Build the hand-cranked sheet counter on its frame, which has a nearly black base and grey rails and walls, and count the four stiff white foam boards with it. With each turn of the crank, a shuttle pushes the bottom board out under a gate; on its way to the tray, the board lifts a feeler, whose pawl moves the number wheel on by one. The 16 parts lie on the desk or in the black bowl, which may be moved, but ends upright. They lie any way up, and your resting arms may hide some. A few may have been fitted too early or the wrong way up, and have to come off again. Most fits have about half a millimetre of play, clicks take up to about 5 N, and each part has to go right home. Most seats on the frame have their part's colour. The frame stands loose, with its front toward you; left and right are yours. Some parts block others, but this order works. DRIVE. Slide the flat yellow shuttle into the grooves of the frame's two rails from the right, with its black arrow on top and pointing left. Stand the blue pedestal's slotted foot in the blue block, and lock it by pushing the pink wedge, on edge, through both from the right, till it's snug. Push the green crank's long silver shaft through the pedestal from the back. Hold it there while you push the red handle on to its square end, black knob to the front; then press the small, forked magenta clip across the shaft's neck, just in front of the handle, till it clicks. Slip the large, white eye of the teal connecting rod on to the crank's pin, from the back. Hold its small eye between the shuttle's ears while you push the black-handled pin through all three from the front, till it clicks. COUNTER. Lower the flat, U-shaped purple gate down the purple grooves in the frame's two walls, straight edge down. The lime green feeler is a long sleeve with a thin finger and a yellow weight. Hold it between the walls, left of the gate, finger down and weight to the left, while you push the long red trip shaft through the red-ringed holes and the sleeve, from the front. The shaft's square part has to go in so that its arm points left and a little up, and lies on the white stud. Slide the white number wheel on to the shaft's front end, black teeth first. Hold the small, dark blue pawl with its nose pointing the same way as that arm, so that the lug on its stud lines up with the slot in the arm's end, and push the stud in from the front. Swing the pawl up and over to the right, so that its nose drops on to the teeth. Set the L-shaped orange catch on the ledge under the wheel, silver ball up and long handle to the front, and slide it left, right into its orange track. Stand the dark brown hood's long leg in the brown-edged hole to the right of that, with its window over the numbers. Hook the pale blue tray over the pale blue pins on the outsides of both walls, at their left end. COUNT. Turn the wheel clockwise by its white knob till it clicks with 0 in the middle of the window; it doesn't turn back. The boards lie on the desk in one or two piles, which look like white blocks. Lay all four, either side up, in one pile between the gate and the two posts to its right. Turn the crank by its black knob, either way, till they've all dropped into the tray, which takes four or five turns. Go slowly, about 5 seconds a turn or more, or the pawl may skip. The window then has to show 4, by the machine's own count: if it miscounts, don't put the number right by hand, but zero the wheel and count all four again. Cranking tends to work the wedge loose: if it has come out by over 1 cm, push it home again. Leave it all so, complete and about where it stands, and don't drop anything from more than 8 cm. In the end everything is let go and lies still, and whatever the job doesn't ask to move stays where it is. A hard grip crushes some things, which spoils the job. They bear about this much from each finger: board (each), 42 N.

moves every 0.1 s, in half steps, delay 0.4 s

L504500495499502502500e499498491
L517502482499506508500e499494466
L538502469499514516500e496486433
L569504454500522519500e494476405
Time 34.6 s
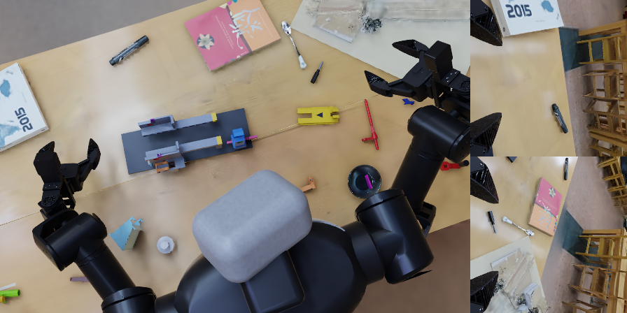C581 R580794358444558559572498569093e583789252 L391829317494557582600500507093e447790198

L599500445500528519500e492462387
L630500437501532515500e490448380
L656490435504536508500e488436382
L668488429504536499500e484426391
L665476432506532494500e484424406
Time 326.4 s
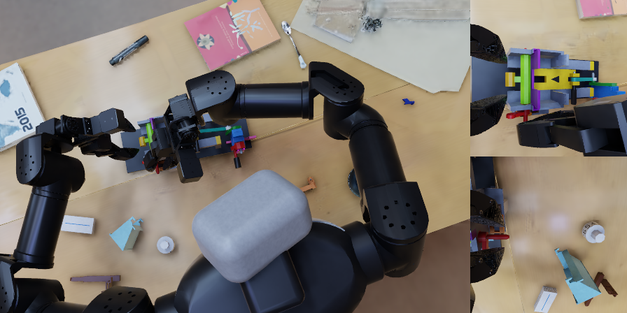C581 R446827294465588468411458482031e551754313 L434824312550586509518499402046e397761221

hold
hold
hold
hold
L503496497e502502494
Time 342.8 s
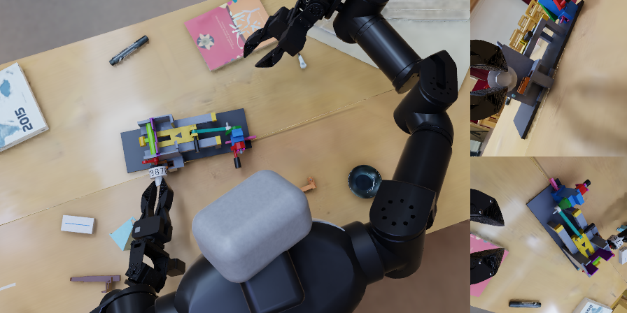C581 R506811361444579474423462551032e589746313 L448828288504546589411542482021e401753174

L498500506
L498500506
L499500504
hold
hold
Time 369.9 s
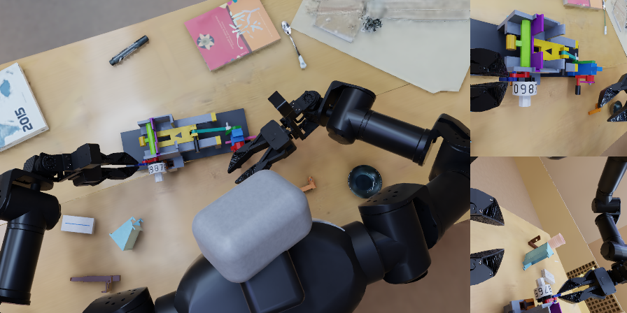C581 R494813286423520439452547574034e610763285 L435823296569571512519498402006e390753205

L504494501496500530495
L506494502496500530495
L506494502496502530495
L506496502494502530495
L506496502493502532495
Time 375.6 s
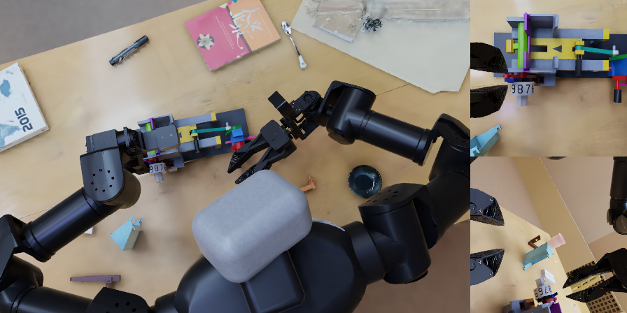C581 R494814286424520439452546575034e611761285 L441815297511599501520499402016e391747232

R666584489559494446500e568388481
R661554500559490452500e553386487
R632518509552486465500e537394491
R596498510540486476500e520414496
R556492504524490485500e510448497
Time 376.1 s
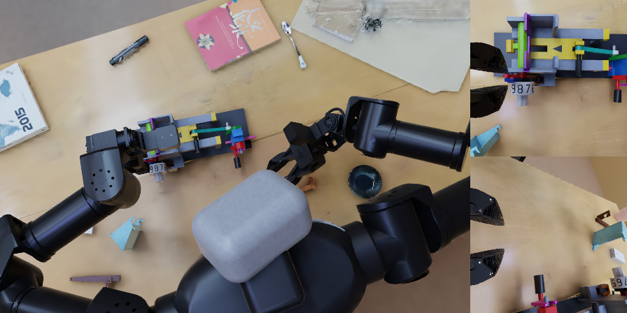C581 R523839285442570458471530591034e624745282 L441815297511599501520499402016e391747232

R520494498508496494500e503480499
R503496499
hold
hold
hold
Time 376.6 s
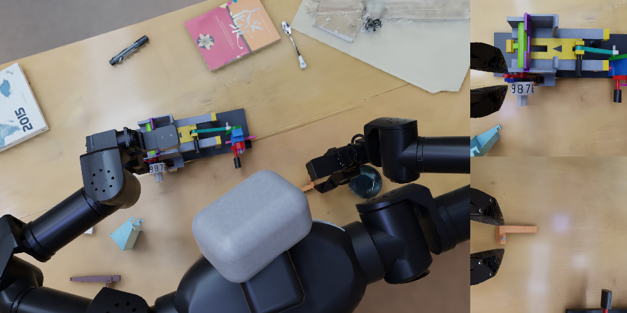C581 R548843288465592485466502594034e632724280 L441815297511599501520499402016e391747232

R509500499503500499500e501494498
R518500498508498496500e503486499
R519500494506496494500e503486499
R510500491e500494500
R501500496
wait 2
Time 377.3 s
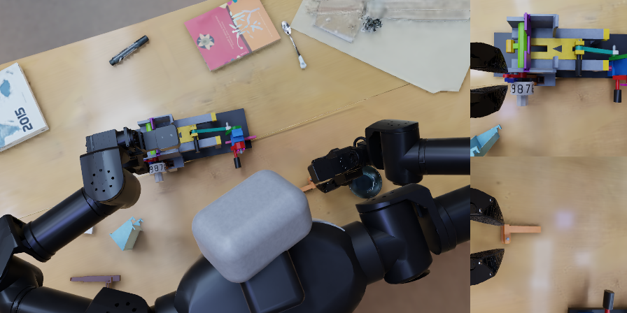C581 R551842288466593488465499594034e632722280 L441815297511599501520499402016e391747232

hold
R501506498500500500514
R498512499500500500514
R494514498499500502511
R495512496
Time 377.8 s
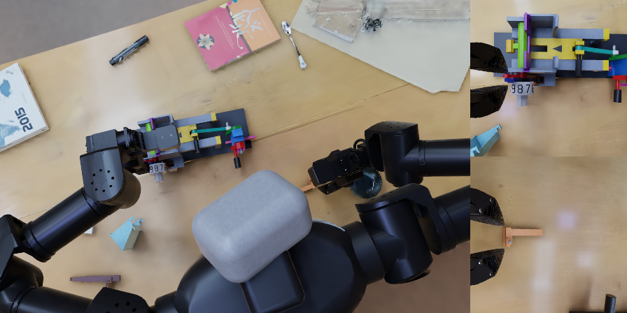C581 R551842288467594488465499594034e632722280 L441815297511599501520499402016e391747232

R498510495
R497508497
R497510497
R497510497
R498510495
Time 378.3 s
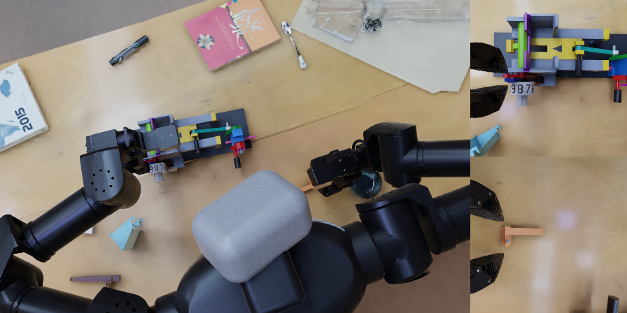C581 R550845288467594488465499593047e632724280 L441815297511599501520499402016e391747232

R497510497
R497510497
R497508497
R498508495
R498508495
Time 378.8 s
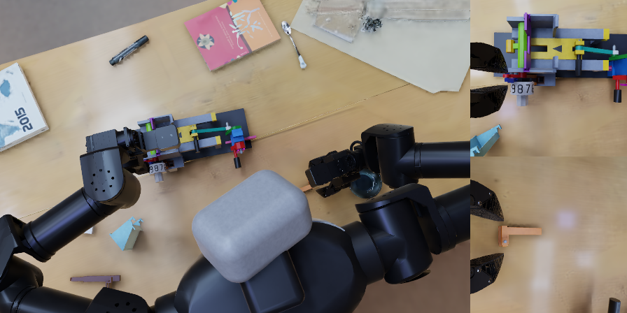C581 R550847287467594488464499593047e632727280 L441815297511599501520499402016e391747232

R497510497
R499508497
R501504498498502499460
R501502498498502499460
R499500497500500500462
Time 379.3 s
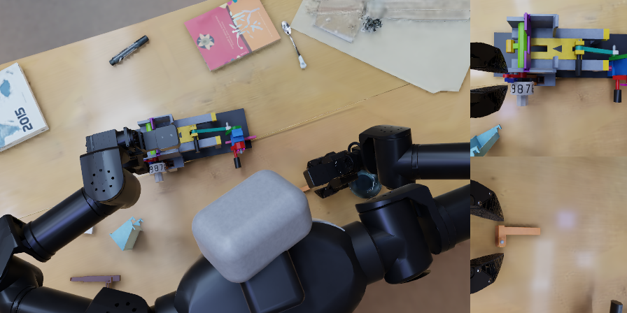C581 R549849287467594488464499593047e631729279 L441815297511599501520499402016e391747232

R498500499500500500469
R498500499500500500469
R498500499499500502469
hold
hold
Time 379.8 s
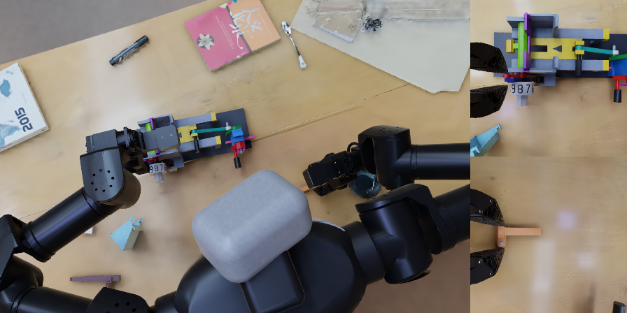C581 R549849287467594488465500594032e631730279 L441815297511599501520499402016e391747232

hold
hold
R485494499499500504490e499504502
R451480500496500511490e495512502
R440474503497500514490e494516504
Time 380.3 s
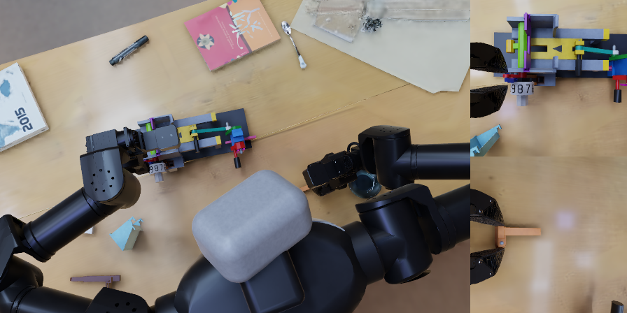C581 R548849287466593488465500594032e631730279 L441815297511599501520499402016e391747232

R463482504499500508490e497508503
R489494502
R496498501
R496498499
R496498499
hold
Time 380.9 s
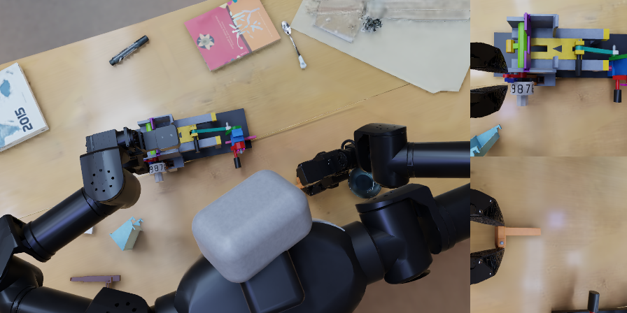C581 R541846287461591486466500594032e630733280 L441815297511599501520499402016e391747232

hold
R434474501494500517490e492524504
R296404504481502550490e467576516
R206324513473502578490e440610528
R314372519487500550490e457568519
R401412517494498530490e470538513
R452454505495498515490e485520507
R477476507499500508490
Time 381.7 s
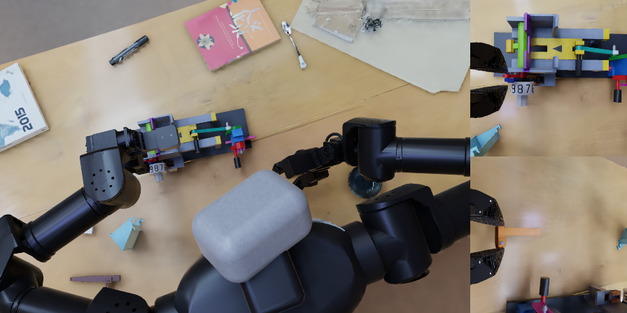C581 R514833285440577477466502594032e627740281 L441815297511599501520499402016e391747232

R501502504
R501502503
hold
hold
L506498496504502495500e496500486
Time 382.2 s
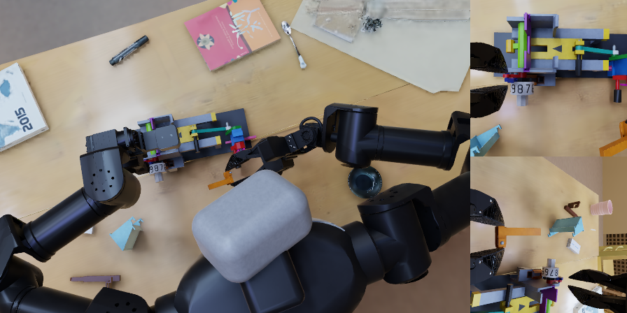C581 R492816287426561472465501594032e620751284 L441815297511599501520499402016e391747231

L518494489509506486500e488500460
L519490488508508484500e488500456
L507494492504504493500e493500477
L500498500
hold
hold
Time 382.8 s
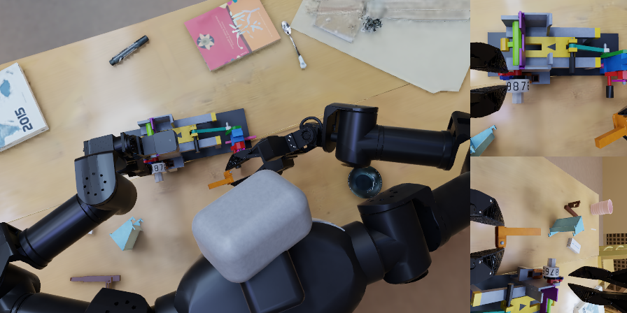C581 R492816287426561472465501594032e620751284 L444814296518598504517501401016e390747228

hold
L505504498499500496500e500502494
L515514486499502489500e499506478
L529524472501504484500e495508458
L547530457502506475500e495506441
L564524448503504465500e492502430
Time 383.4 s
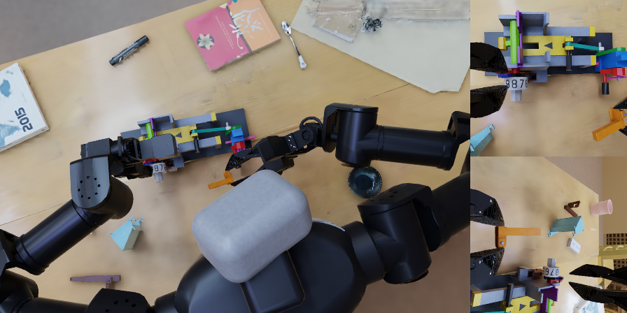C581 R492816287426561472465501594032e620751284 L445814295520598505516502401016e389747224

L571512448507498460500e493494422
L576494452508492458500e493484422
L576476458508488458500e493476428
L569460471508482458500e494470437
L558452480507480462500e495464447
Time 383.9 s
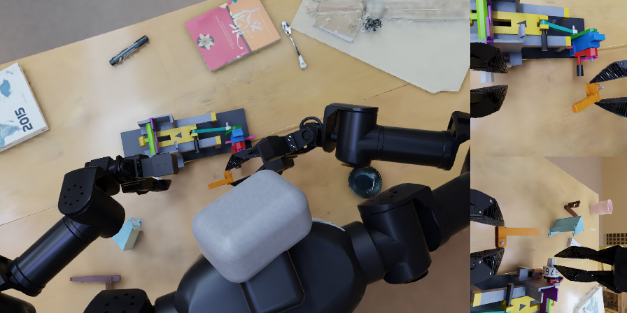C581 R492816287426561472465501594032e620751284 L457819287542590508513503401016e388748212

L541452491505480468500e495466460
L527460496501482477500e496472473
L513476498502488488500e497482484
L504490499502496494500e498492493
hold
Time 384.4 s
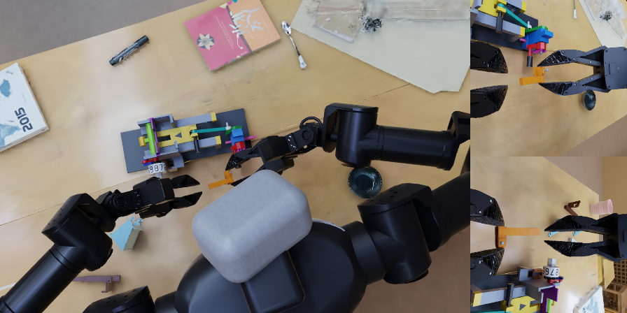C581 R492816287426561472465501594032e620751284 L476810280571567523528503404016e386742196

hold
hold
hold
L511508504499500502509
L520514509499502502509
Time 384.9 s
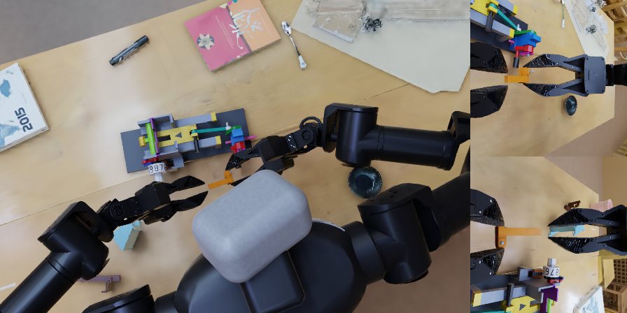C581 R492816287426561472465501594032e620751284 L479806280574561529535502406016e386739193

L525508508500502500506
L518508508
L514508507
L514508507
L513508506
L509504503
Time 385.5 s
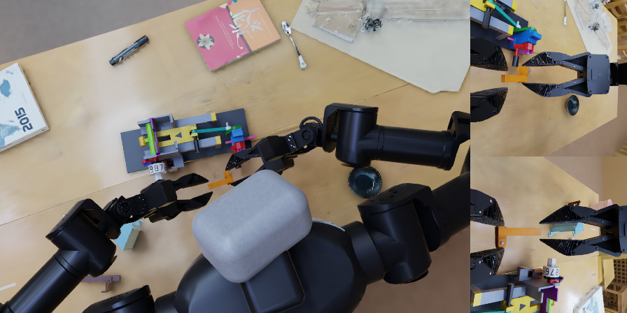C581 R492816287426561472465501594032e620751284 L482808280573562527534501406024e388744194

L509506505
L510508508
L509504503
L504500501501500498476
L501500503500500500476
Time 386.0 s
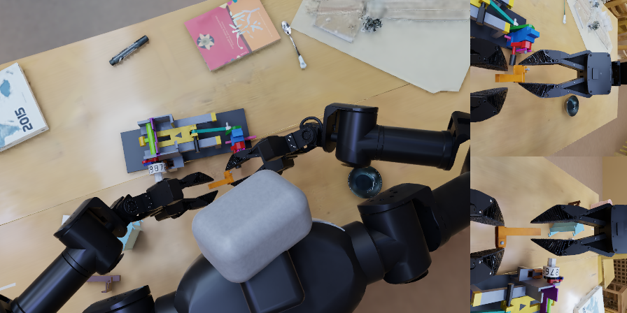C581 R492816287426561472465501594032e620751284 L485810281574562528534501406024e389749196

L499502502500500500484
L500500500500500500489
L500500500500500500489
L500500500500500500489
hold
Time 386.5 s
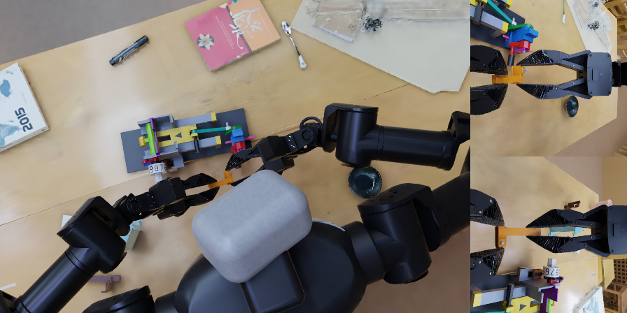C581 R492816287426561472465501594032e620750284 L486811282574561528534501406011e390751196

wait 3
R500500500500500500524
R500500500500500500524
R509492503500500500522
R519486506500500500510
R519486506
R510494501
hold
R499500496
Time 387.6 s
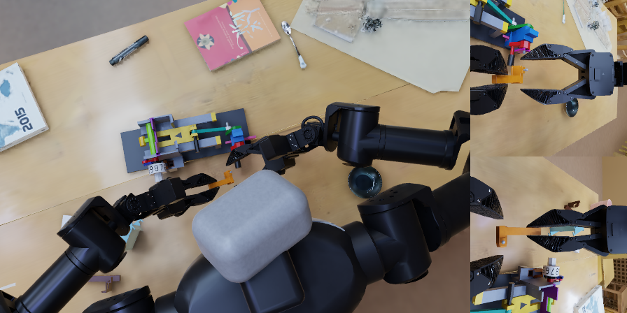C581 R493815288425561472465501594054e621749284 L486811282574561528534501406011e390751196

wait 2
L492510510504494499490e501500490
L473532524510480497490e506498470
L454552524512470496490e509496456
L456550510507476498490e507494462
L478528497500490500490e504498482
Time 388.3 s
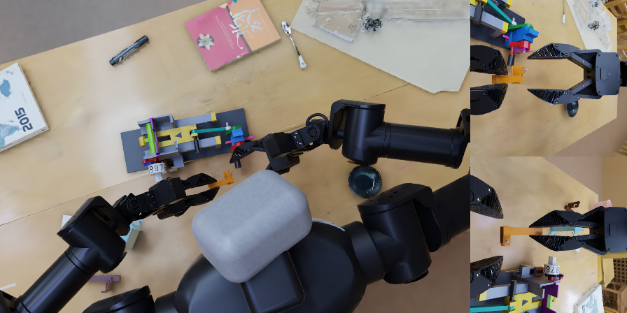C581 R495813288426561472465500594055e623747284 L486811283574561529535502406011e390751196

L494506500
hold
hold
hold
L506498508503498497490e505508498
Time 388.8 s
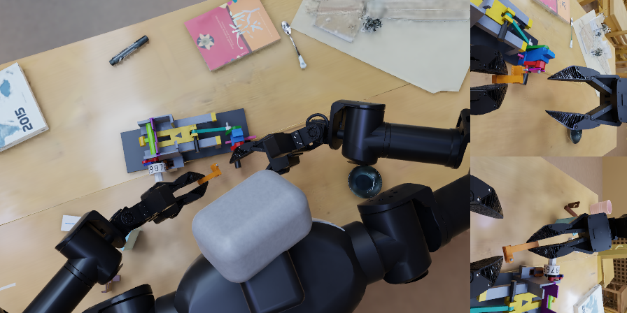C581 R495813288426561472465501594055e622747284 L478819286569557544550507414011e392750189

L519494524510488489490e522530486
L535492540516474478490e544554471
L539492545519462469490e569572454
L527494545521450465490e594576437
L505502534516438465490e613570423
L480512514511432468490e629552413
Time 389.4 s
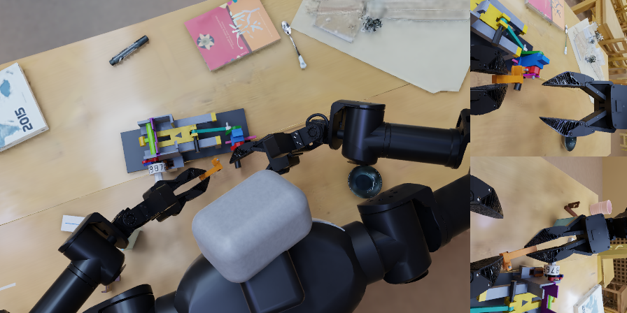C581 R495813288426561472465501594055e622747284 L480818291569551552556510418011e396754186

L459522490506430470490e636530411
L446534467500430475490e632510416
L447538450496438482490e619494431
L459534448494454487490e592486447
L472522463496472492490e557488469
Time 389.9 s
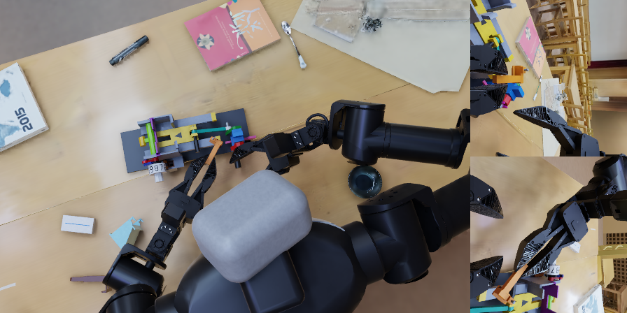C581 R495813288426561472465501594055e622747284 L481816300541522589591501458011e420769170

L489512483499488497490e523494489
L497502497
hold
hold
hold
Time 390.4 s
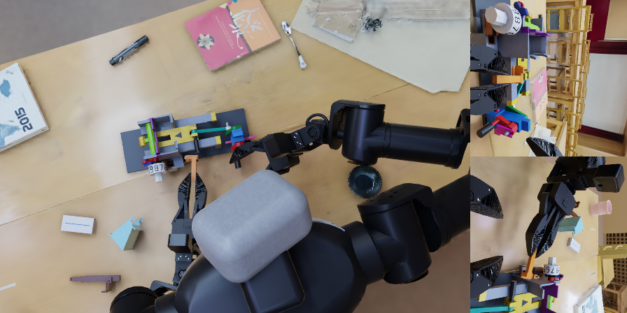C581 R495813288426561472465501594055e622747284 L470823290504520598599489498011e444769156

hold
L480522504496488507490e522508503
L443562506490466518490e561522513
L439570505487462519490e569526520
L472536503493482508490e538514513
L492506504
L495500502
hold
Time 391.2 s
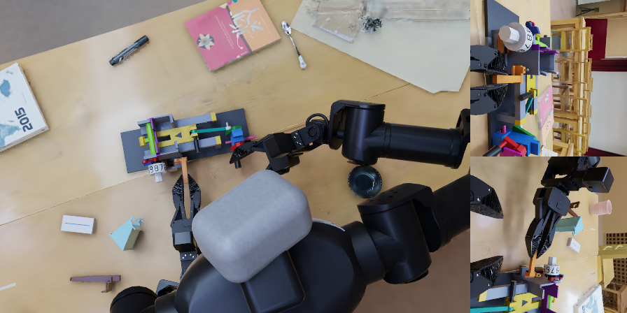C581 R495813288426561472465501594055e622747284 L463831290487524596599497514011e450771157

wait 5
L500504500
L500506500
L501508498
L501508498e481506506
L503510499e478506509
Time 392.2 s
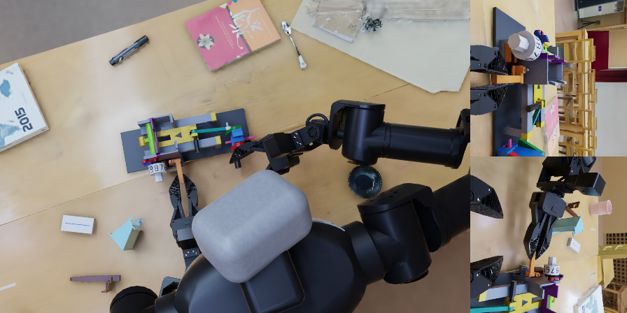C581 R495813288426561472465501594055e622747284 L461834291482526595598500519011e454773159

L504508499
L501506496
L497504497
L495502496
L494502498
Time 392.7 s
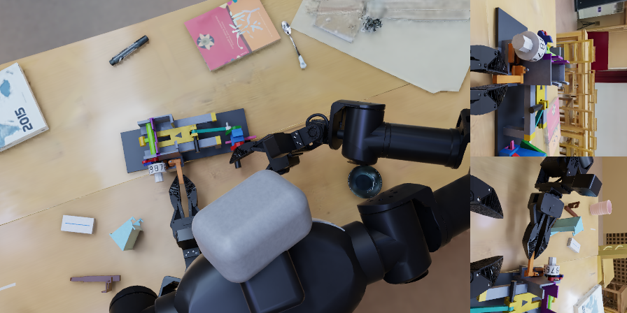C581 R495813288426561472465501594055e622747284 L461835291482525595598500519011e452774160

L492500497e482500502
L492500497e480500502
L496500499
L498500499
L496500499
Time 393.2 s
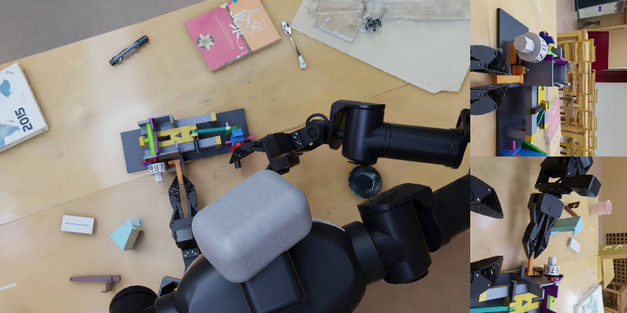C581 R495813288426561472465501594055e622747284 L460836290482526595598500519011e451774160

L494500498
L492500497
L492500497
L494500498
L494500498
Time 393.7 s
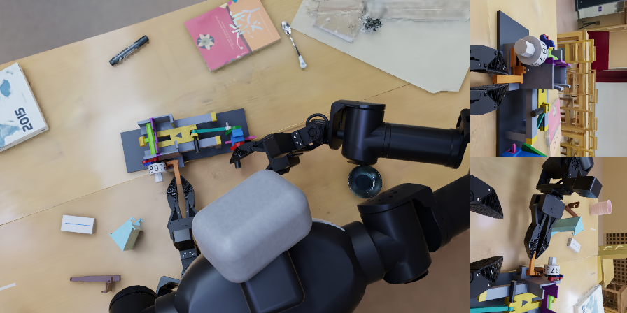C581 R495813288426561472465501594055e622747284 L459836290482526595598500519011e449774160

L494500498
L494500498
hold
hold
L488500498
L480500495
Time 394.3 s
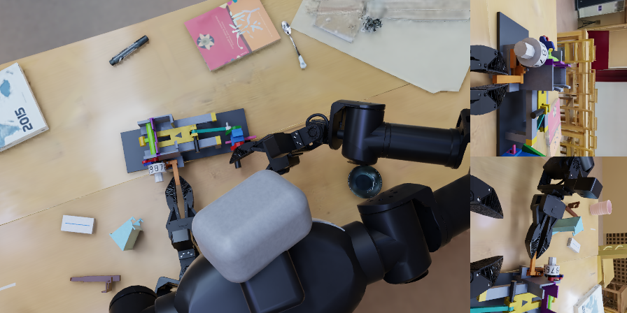C581 R495813288426561472465501594055e622747284 L458836290482526595598500518011e448773160

L486500497
L491500497
L489500496
L486500497
L492500497
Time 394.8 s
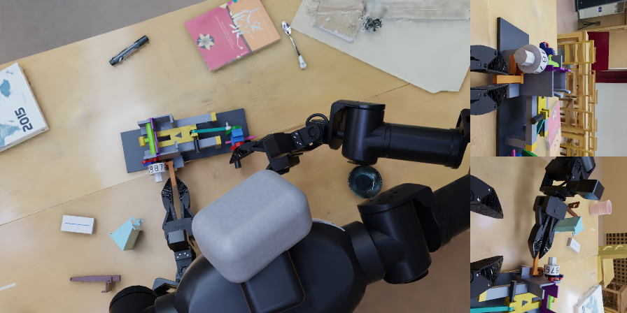C581 R495813288426561472465501594055e622747284 L455836289482526595598500519011e447773160

L496500499
L498500499
L498500499
L498500499
L496500499
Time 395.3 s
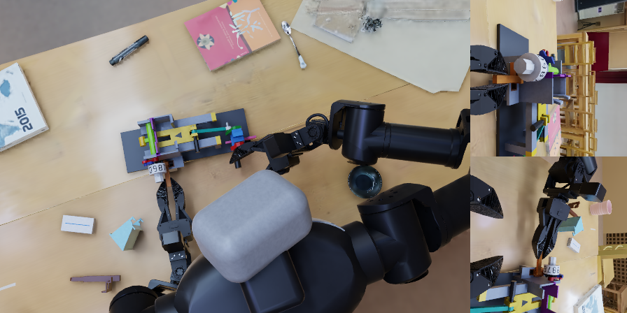C581 R495813288426561472465501594055e622747284 L452836289482526595598500519011e445772159

L494500498
L496500499
L496500499
L496500499
L496500499
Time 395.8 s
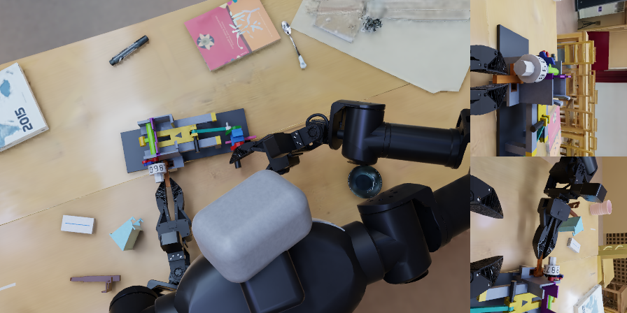C581 R495813288426561472465501594055e622747284 L452836289482526595598500518012e445772159

L496500499
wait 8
L498500499500500500525
L500500500500500500525
L504500495500500500520
L514498490500502500508
L514498484
L514498484
L513498486
